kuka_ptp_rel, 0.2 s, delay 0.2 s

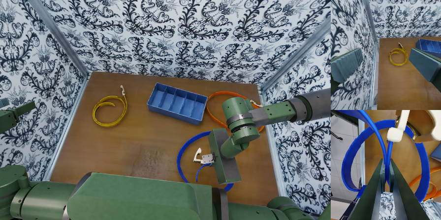R joints 35 71 -5 -128 126 75 2, 160 -203 221, -8 -2 -100, 98 18 -8, 6. L joints 44 -58 -81 -140 -132 40 -26, 253 461 394, 78 -3 -63, -3 -100 0, 86. Camera 65 -34 829, 44 4 -90, 10 -99 0

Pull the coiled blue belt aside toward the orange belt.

R: PTP_REL {A1 0.82, A2 -0.57, A3 -0.51, A4 -0.07, A5 0.56, A6 -0.25, A7 -1.21}
R: GRIP(0.0)
